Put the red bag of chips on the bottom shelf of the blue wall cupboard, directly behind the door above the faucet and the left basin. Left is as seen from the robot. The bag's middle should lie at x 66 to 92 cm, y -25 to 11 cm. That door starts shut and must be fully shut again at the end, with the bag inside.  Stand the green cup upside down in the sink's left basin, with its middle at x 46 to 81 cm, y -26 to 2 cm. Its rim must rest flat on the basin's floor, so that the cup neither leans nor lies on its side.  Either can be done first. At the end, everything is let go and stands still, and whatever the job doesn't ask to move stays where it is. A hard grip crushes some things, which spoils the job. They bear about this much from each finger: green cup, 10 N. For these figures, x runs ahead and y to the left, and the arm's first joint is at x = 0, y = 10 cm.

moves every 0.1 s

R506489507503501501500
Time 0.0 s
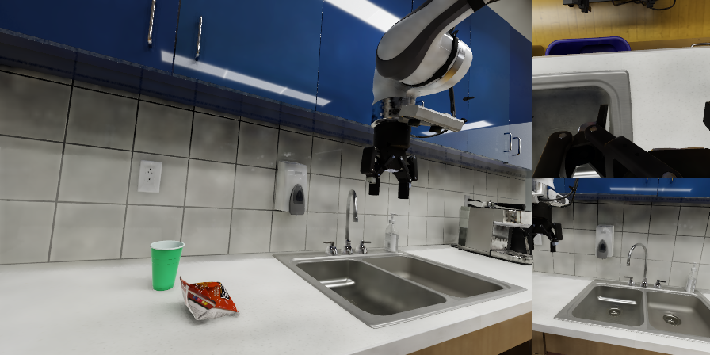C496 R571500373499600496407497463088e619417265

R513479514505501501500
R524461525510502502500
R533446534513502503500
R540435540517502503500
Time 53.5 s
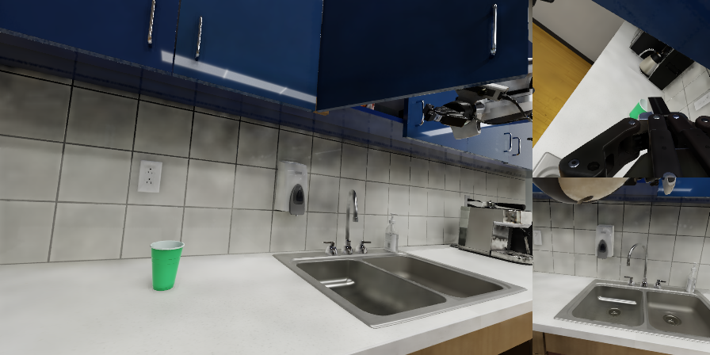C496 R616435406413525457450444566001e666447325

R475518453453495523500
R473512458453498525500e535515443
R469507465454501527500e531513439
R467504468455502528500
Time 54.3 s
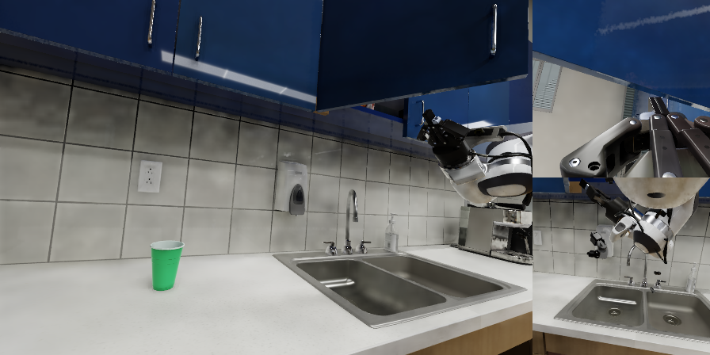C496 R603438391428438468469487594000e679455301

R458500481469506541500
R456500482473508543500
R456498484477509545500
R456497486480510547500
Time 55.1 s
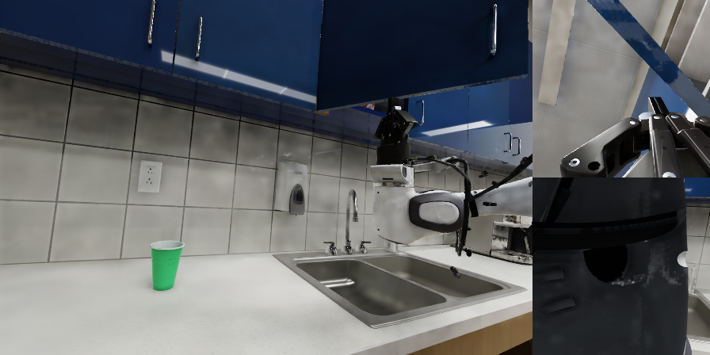C496 R577432385502400503491503600000e679479327

R485466501495508529500e460529571
R496462502497506519500e471503541
R504470500499504509500
R507478495502503502500
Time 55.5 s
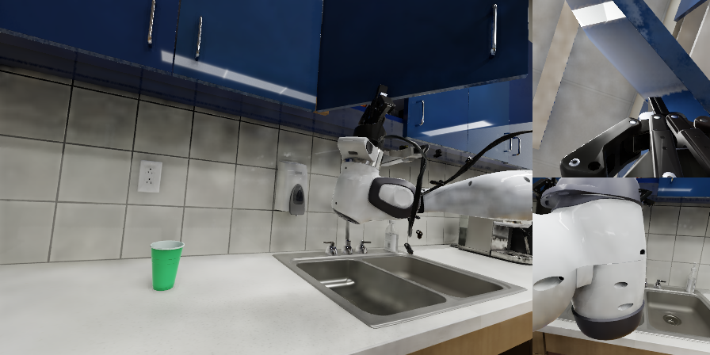C496 R573425388525403507495506600000e668486346

R506488492
R503493491
R501494489
R499494488
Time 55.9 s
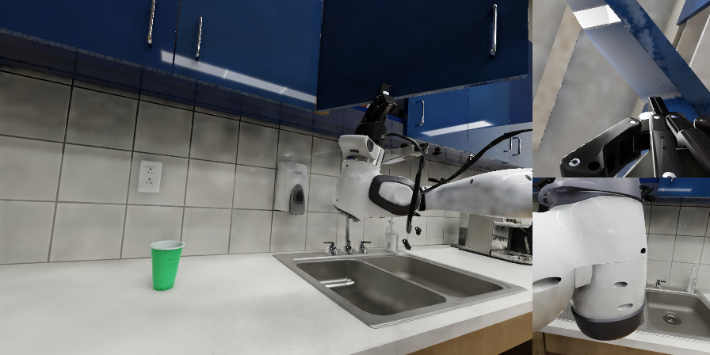C496 R574423388525403506497505600000e669486345

R498495488
R498496490
R499498494
R499499498
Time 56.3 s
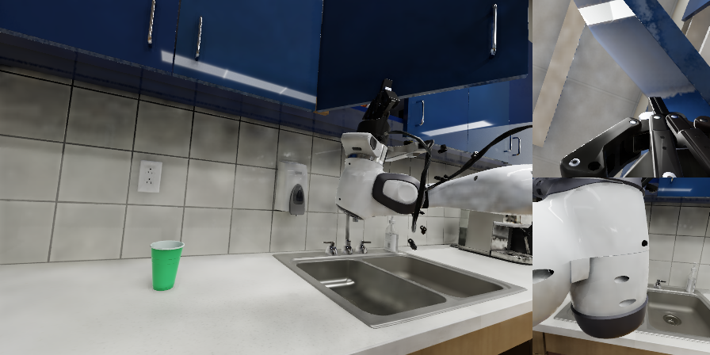C496 R574422385524403505496504600000e670484344

hold
hold
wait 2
R504500506
R508500511
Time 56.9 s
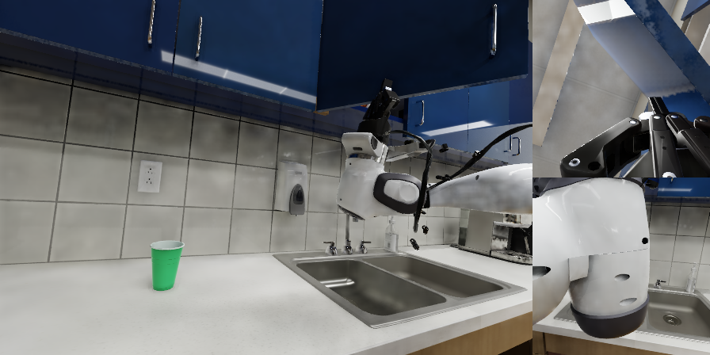C496 R574422386523403506497505600000e670483343

R513500515498500500500
R517500518497500500500e509490487
R522500521494499498500e514487478
R524499521492499497500
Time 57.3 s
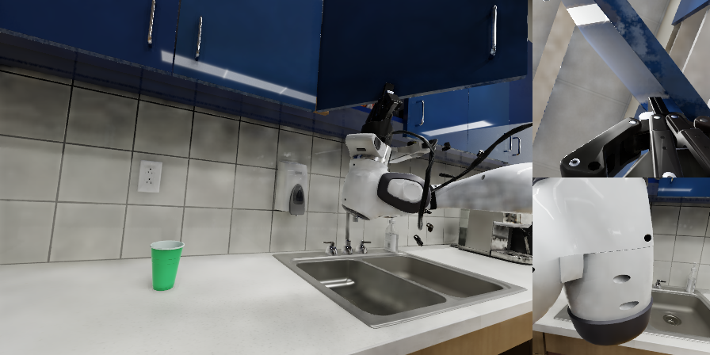C496 R578422390523403510498510600000e673482339

R530499526489500495500
R535500531487500493500
R537500537486500490500
R538501541486500489500
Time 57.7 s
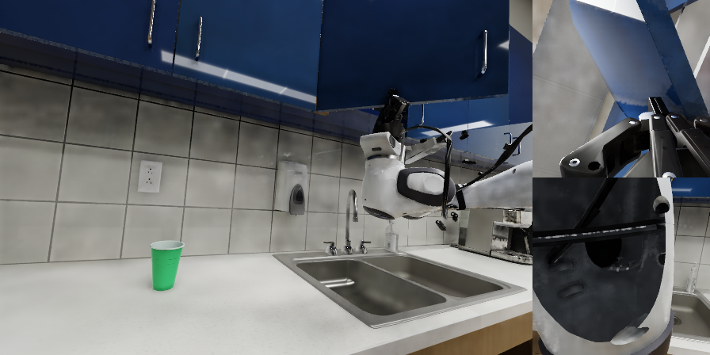C496 R586422399516404522501523597000e680478327

R536501545487500487500
R531501547488500486500
R524501549490499484500
R518499551492499483500
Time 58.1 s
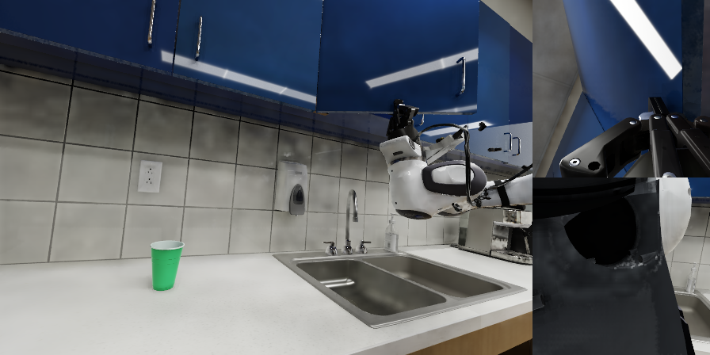C496 R597423412504406535507535593000e685473312

R512498553494498481500
R509497556495498481500
R506496556497498481500
R504496555499498481500
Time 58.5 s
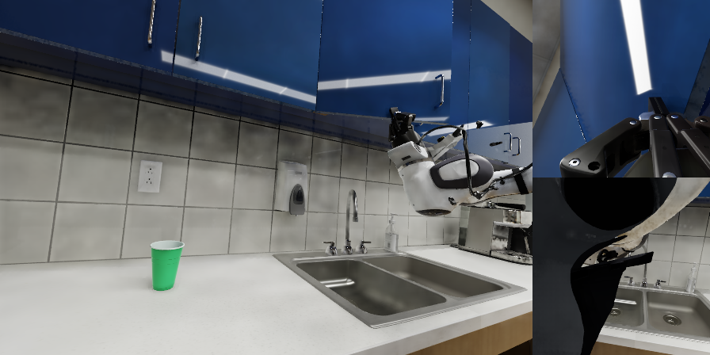C496 R601423426488409540514538591000e683466308

R500496551501498482500
R496497547502497482500
R492499543503497484500
R491500540503497486500
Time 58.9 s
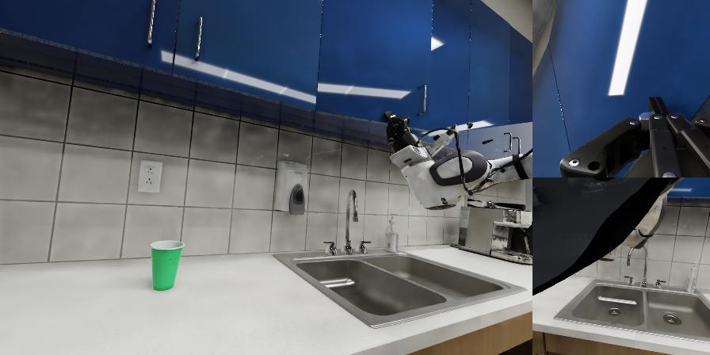C496 R602422437475411539520535592000e680459310

R491501536503497489500
R491502533502497491500
R491502528501497493500
R492502524501497495500
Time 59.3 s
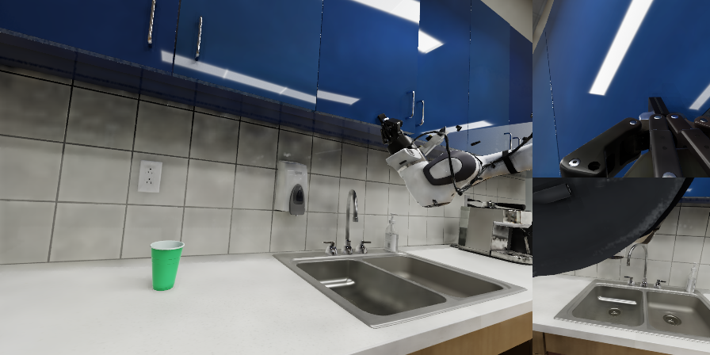C496 R600421444469413537522532592000e677457316

R494502517501497496500
R496503513500497497500
R497504510500497498500
R498504508500497498500
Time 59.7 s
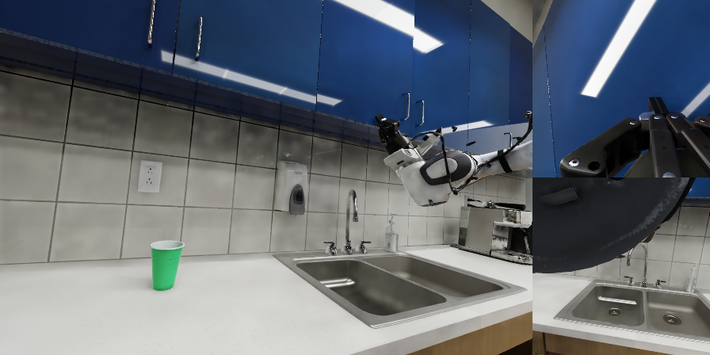C496 R599421446468413537521531593000e676457318

R498504508500497498500
R498503508500498498500
R498503507
R498501505
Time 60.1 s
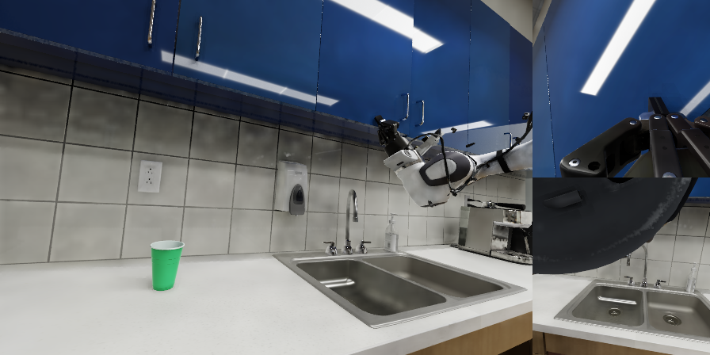C496 R599422447466413536520531593000e676457319

R499501504
hold
hold
hold
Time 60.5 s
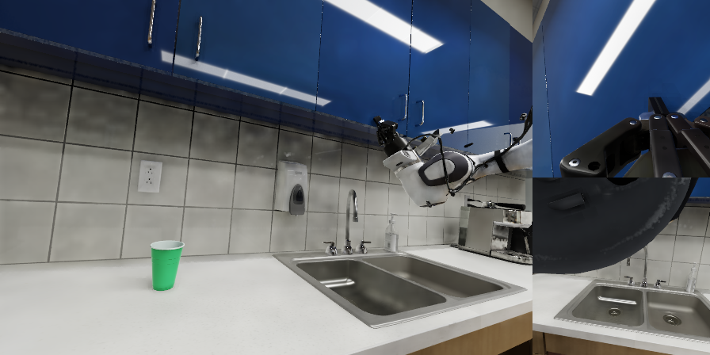C496 R598422448466413536520531593000e675457319

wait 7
R501508487499500497500
R501517475498500495500
R488527460493500485500
R475532448488501477500
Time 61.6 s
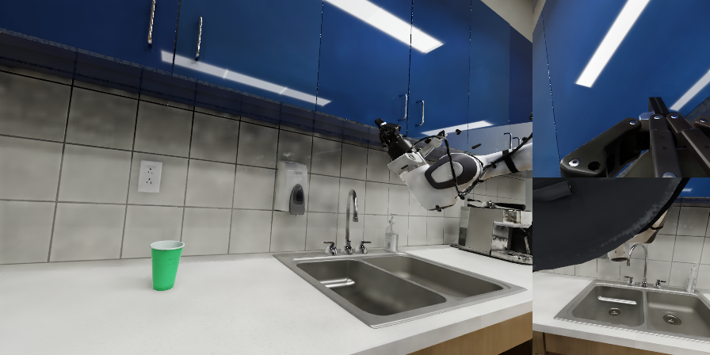C496 R597426443460417539522532592000e676455313

R455533442483502467500
R439534440479502459500
R428538445477504454500
R424542452476506453500
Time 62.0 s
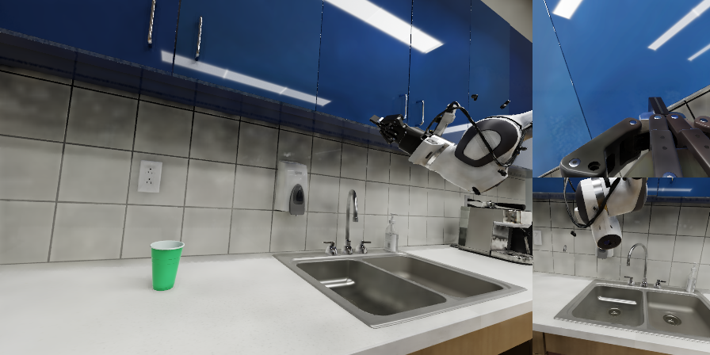C496 R582432426434446552538535586000e671442288

R423546458478509453514
R425546460481510454512
R429548462487513457532
R433550463493514459523
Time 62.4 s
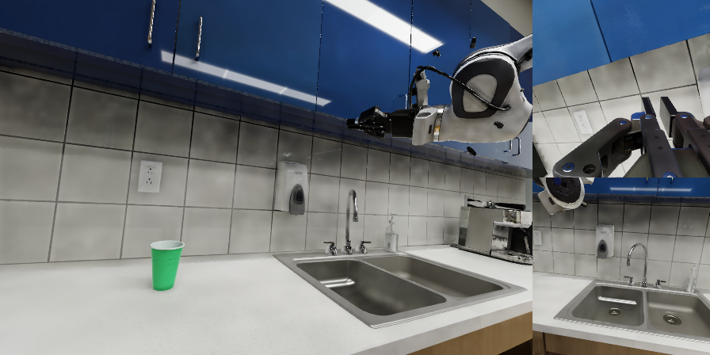C496 R558443413425491565561526574018e654429273

R439559469500512465540
R443568477506509469534e419466483
R448575489508503476539e423470496
R451578496508499481531
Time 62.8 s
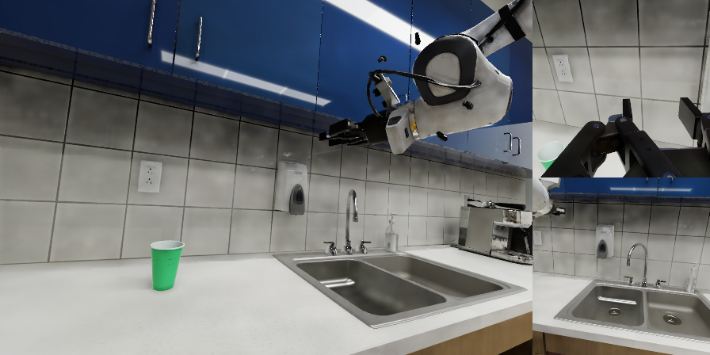C496 R538462405429511570571504571054e634419270

R451575502507493487532
R449572504506490490524
R447569505505487492520
R444568505504486493511
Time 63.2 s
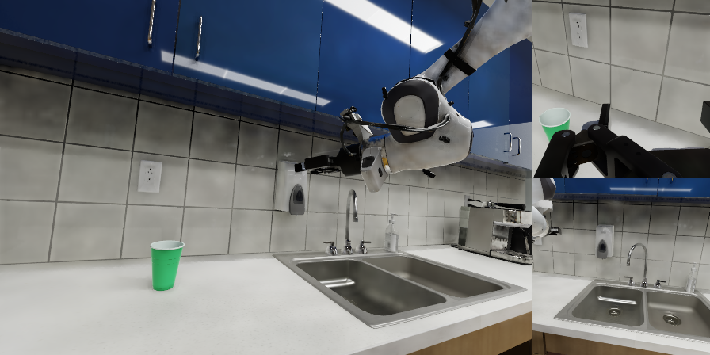C496 R523485404423517562562494578086e619414282

R441567506502484493500
R438566508501482493500
R434565509500481493500
R432566510499480494500
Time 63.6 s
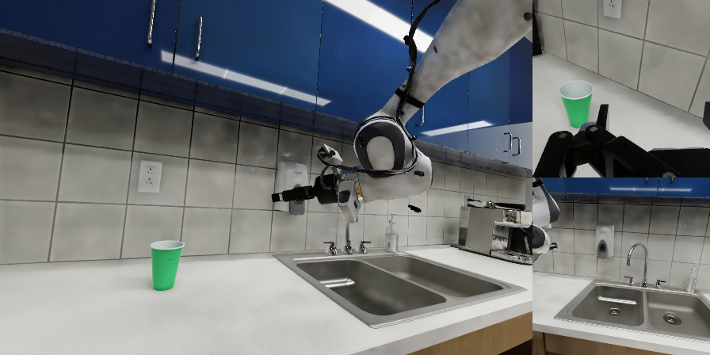C496 R507506405415523548547491588087e603413300

R430567510498480494500
R429567510496479495500
R429566510495479495500
R428565510495480496500
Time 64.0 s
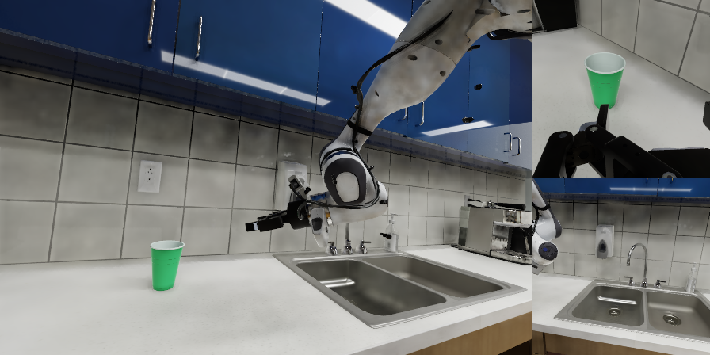C496 R489526406409531528527492596087e586421318

R429563510495481496500
R429561510495481497500
R434553509495483498500
R438545509496485498500
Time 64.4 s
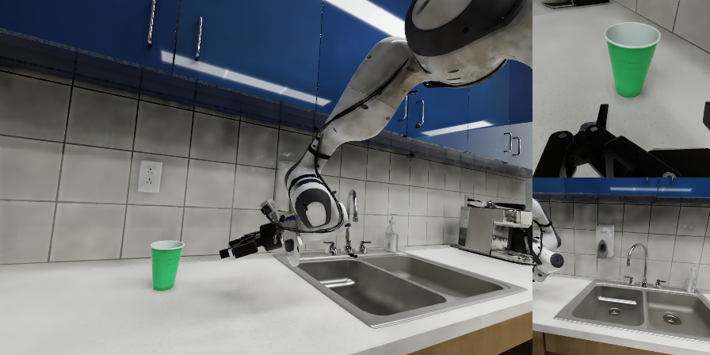C496 R472546407408537509508497600087e572435333

R447533508497489500500
R453522507498491501500e478538523
R467509505499494502500
R478499504499497502500
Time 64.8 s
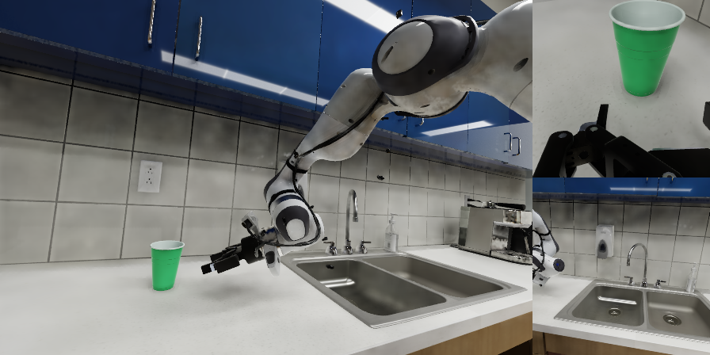C496 R460556408408539500499499600087e564445339

R488492505
R493489504
R495488502
R496489501
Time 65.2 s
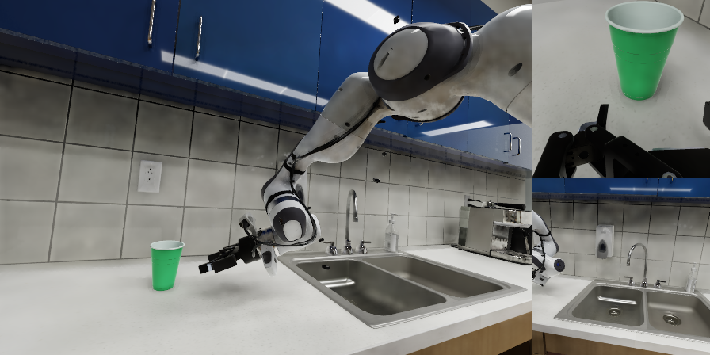C496 R459556409408539499499500600087e564447340

R497491500
R498493499
R500495498
R501497498
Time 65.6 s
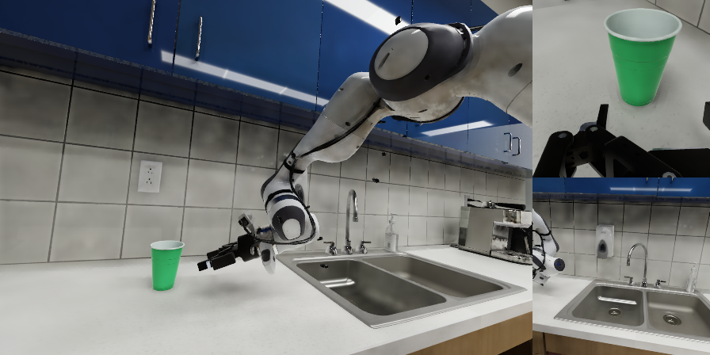C496 R458555409407538499499500600087e564447341

R501497498
R501497498
R502498498
R502499498
